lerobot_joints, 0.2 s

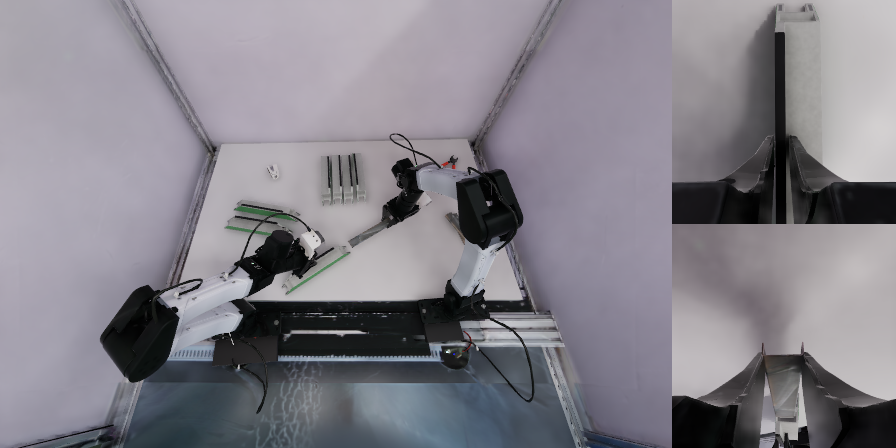R joints 16 107 67 -46 -6 78, 311 -165 40, 4 11 -99, -88 -47 -9, 25. L joints -42 60 15 5 14 12, 177 104 55, 40 -68 -62, -86 -51 0, 7. Camera -145 29 852, 49 -1 -87, -7 -100 -3
{"right_j1.pos": 15.9, "right_j2.pos": 107.1, "right_j3.pos": 67.3, "right_j4.pos": -46.4, "right_j5.pos": -5.6, "right_j6.pos": 78.1, "right_grip.pos": 27, "left_j1.pos": -41.6, "left_j2.pos": 60.3, "left_j3.pos": 15.2, "left_j4.pos": 4.7, "left_j5.pos": 13.9, "left_j6.pos": 12.0, "left_grip.pos": 7}

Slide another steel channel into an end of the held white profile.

{"right_j1.pos": 16.7, "right_j2.pos": 107.3, "right_j3.pos": 67.5, "right_j4.pos": -46.7, "right_j5.pos": -5.6, "right_j6.pos": 78.9, "right_grip.pos": 0, "left_j1.pos": -41.6, "left_j2.pos": 60.3, "left_j3.pos": 15.2, "left_j4.pos": 4.6, "left_j5.pos": 13.9, "left_j6.pos": 12.0, "left_grip.pos": 0}
